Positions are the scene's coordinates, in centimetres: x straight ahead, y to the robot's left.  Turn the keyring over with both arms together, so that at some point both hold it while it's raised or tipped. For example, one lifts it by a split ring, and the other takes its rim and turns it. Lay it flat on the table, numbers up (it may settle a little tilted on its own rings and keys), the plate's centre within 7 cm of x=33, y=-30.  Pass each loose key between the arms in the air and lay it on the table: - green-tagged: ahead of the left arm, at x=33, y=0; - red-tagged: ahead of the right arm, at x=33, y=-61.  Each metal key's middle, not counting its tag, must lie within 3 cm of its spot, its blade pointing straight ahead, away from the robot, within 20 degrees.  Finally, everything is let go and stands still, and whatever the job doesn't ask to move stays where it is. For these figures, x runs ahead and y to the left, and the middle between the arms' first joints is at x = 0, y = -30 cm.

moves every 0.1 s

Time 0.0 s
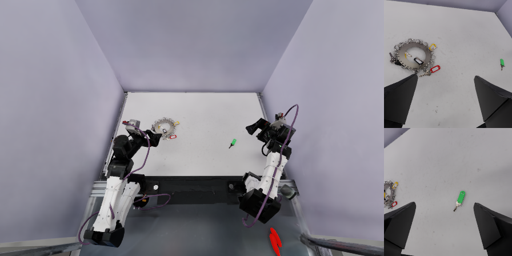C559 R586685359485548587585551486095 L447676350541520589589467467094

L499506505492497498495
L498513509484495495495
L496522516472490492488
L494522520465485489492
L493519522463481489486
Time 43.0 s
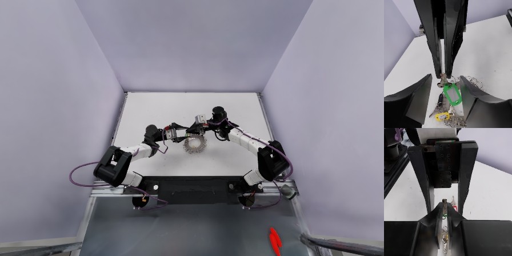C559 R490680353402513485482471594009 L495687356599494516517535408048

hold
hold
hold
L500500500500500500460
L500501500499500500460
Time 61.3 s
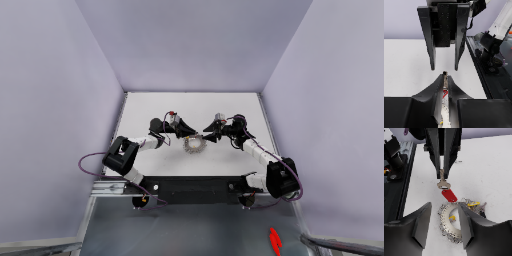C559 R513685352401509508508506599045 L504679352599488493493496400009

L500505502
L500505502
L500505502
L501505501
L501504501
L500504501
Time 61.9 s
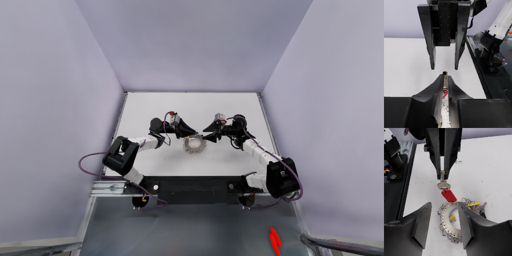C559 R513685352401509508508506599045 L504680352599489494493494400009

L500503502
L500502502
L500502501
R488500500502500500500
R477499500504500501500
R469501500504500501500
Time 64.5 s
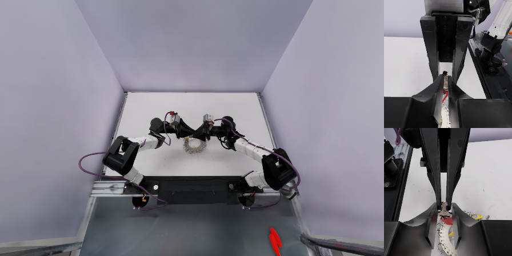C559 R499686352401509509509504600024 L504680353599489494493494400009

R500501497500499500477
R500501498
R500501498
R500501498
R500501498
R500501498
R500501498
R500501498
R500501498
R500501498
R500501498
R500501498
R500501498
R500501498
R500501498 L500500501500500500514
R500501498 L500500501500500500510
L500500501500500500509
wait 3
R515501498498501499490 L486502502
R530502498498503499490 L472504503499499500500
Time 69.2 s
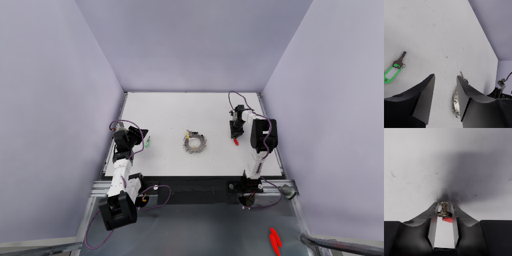C559 R572739375495600507600505500024 L426702366511541591559424527038

R517499495495505494490 L504499500
R515499497496504494490 L504499500
R511499498498503496490 L503500500
R505499498499501497490
R502500499
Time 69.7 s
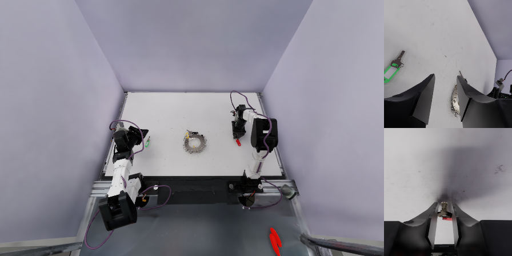C559 R576739374500600503600500496024 L427702366512540591559423526038

hold
hold
hold
hold
hold
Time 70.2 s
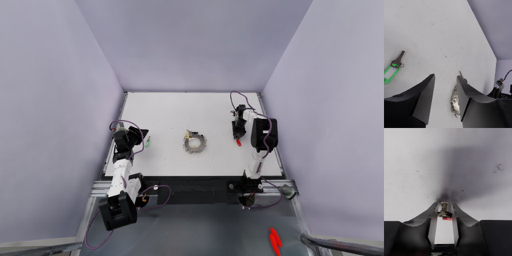C559 R576739374501600503600499496024 L427702366512540591559423526038

hold
hold
hold
R499500500500500501523
R499500500500500501523
R499500500500500500522
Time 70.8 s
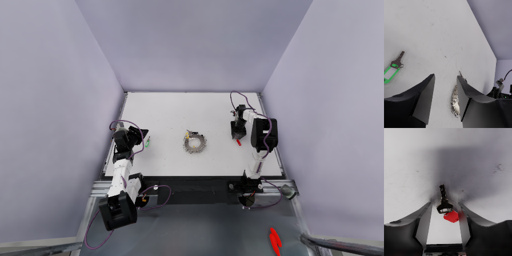C559 R576739374501600503600499496045 L427701366512540591559423526038

hold
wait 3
R500488499
R500477499
R500460498
R500445497
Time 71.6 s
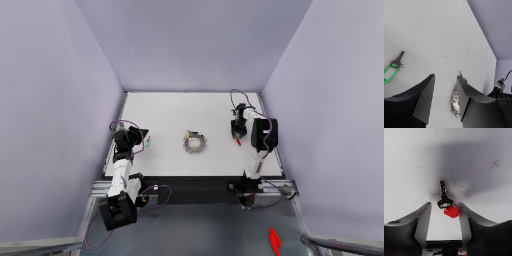C559 R577735374501600502600499496046 L427701366512540591559423526038

R500443493
R500449490
R500467488
R500482489
R500491493
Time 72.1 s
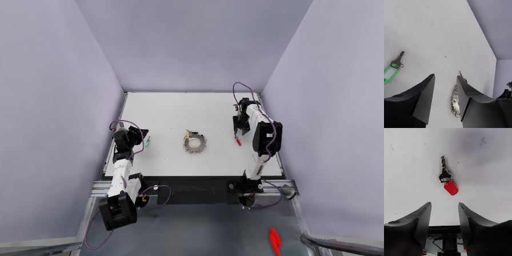C559 R577722373501600503600499496046 L427701366512540591559423526038

R500492497
R500492499
R500492500
R500493502
R500494502
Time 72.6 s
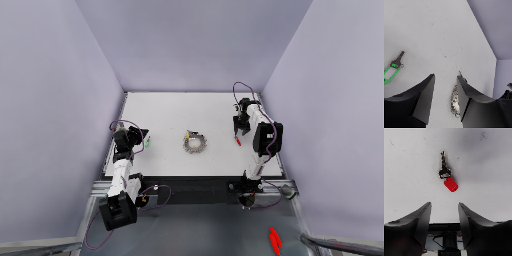C559 R577720372501600503600499495046 L427701366512540591559423526038

R500498502
hold
hold
hold
hold
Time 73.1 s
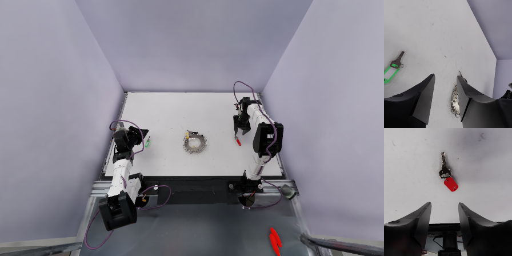C559 R577720372501600504600499495046 L427701366512540591559423526038

hold
hold
hold
hold
hold
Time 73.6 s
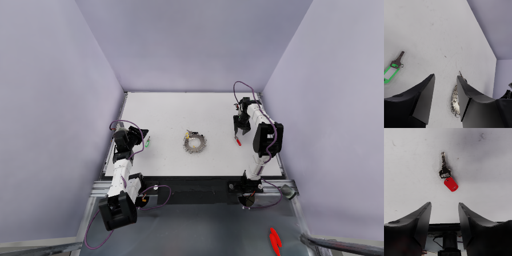C559 R577720372501600504600499495046 L427701366512540591559423526038

hold
hold
hold
hold
hold
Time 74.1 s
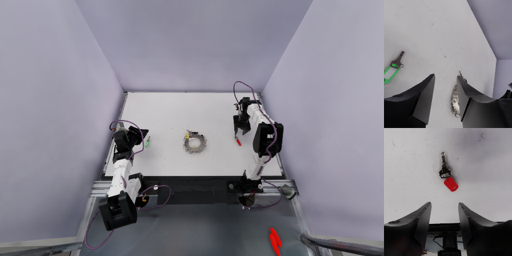C559 R577720372501600504600499495046 L427701366512540591559423526038

done
